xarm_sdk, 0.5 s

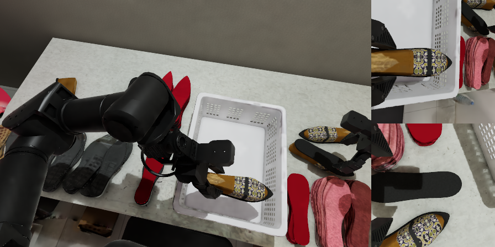R 515 -473 103, 2 6 -100, 95 -30 1, 99. L 290 -69 213, 5 -53 -85, -100 -10 1, 48. Camera 164 -8 801, 42 12 -90, 27 -96 0
right.set_servo_cartesian([515.5, -472.6, 102.8, 179.6, -3.6, 72.6])
right.set_gripper_position(781)
left.set_servo_cartesian([289.5, -68.5, 213.4, 179.5, -31.9, -84.2])
left.set_gripper_position(378)

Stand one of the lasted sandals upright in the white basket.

right.set_servo_cartesian([514.7, -472.0, 102.2, 179.6, -3.7, 72.6])
right.set_gripper_position(777)
left.set_servo_cartesian([286.6, -81.0, 212.6, 180.2, -31.9, -86.5])
left.set_gripper_position(38)
